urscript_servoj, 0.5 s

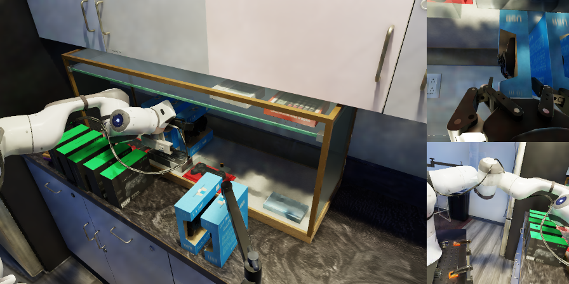R joints 31 76 -72 -86 129 158 -64, 791 -341 187, 76 -44 -48, 50 87 0, 81. Camera -252 -552 793, 83 8 -56, 6 -100 -6
servoj([0.5355, 1.3288, -1.2577, -1.4932, 2.2516, 2.7605, -1.1235])
rq_move(21)

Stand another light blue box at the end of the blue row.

servoj([0.5423, 1.3257, -1.2586, -1.5021, 2.2583, 2.7603, -1.1301])
rq_move(148)
